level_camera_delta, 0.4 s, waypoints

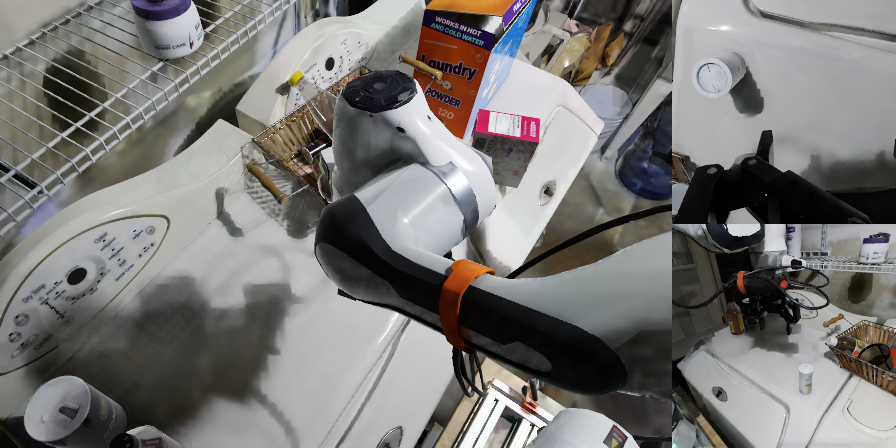R 47 618 345, 1 100 2, -35 2 -93, 83. Camera 790, 1 82 57, 100 -1 0

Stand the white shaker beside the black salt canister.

R563538582498488501500
